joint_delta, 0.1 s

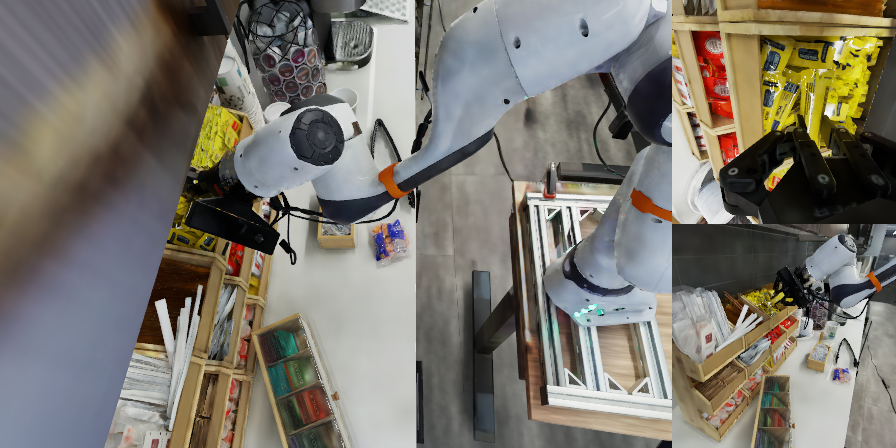R joints -16 11 17 -112 -51 170 134, 756 34 354, 76 -8 -65, 65 5 76, 23. Camera 393 352 932, 17 -44 -88, -98 -14 -12

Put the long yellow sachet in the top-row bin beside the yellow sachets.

R518525486528458491546477
